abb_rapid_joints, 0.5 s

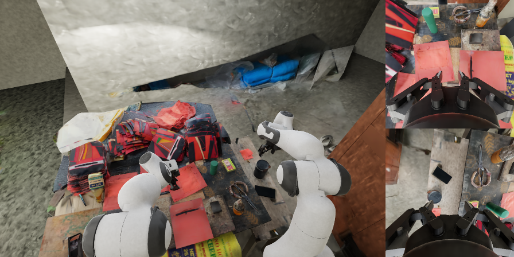R joints -11 18 -13 -107 10 122 100, 572 -500 210, -1 9 -100, -12 99 9, 85. L joints 14 6 -28 -133 -33 143 54, 515 101 178, 5 -40 -92, -100 -7 -2, 43. Camera -100 149 1194, 71 -17 -69, -23 -97 0
T_ROB_R: MoveAbsJ [-10.9,17.7,-12.6,-107.5,9.5,121.9,99.7], vmax, fine, tool0;
T_ROB_R: g_MoveTo 84.9;
T_ROB_L: MoveAbsJ [13.7,6.1,-27.7,-133.2,-32.9,142.5,53.5], vmax, fine, tool0;
T_ROB_L: g_MoveTo 43.4;

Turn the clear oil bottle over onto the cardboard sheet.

T_ROB_R: g_MoveTo 85.0;
T_ROB_L: MoveAbsJ [25.9,3.7,-15.0,-137.2,-49.5,134.0,63.3], vmax, fine, tool0;
T_ROB_L: g_MoveTo 43.3;
